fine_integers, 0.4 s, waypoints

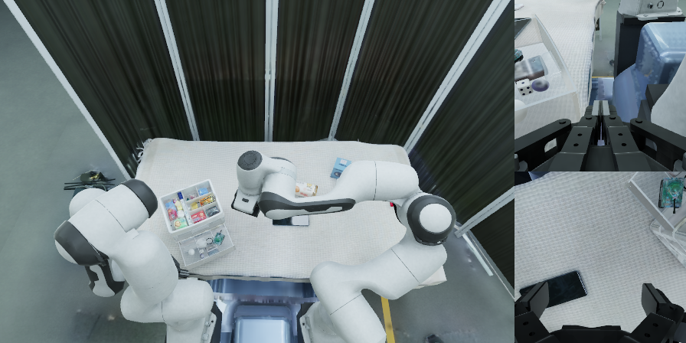R 340 17 251, 3 -1 -100, 35 94 0, 85. L 143 286 91, -1 -89 -46, -100 1 1, 1. Camera -161 -24 1243, 56 3 -83, 3 -100 -2
34018,1676,25134,5455,30570,-136,8487,14260,28635,9068,15456,-15560,9323,131

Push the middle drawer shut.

33828,1605,25378,5492,30854,-38,8456,20116,30922,9531,18418,-14304,9925,22
